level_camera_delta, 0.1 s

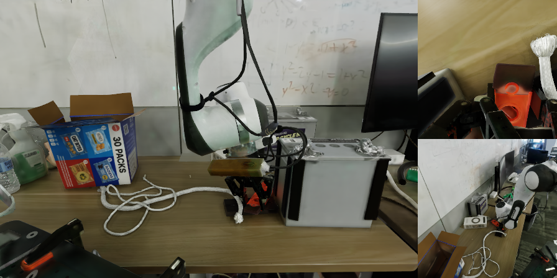R 124 391 546, 22 97 -4, -86 22 46, 45. Camera 424, -1 33 95, 100 2 0

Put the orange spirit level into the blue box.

R503493499500500499460
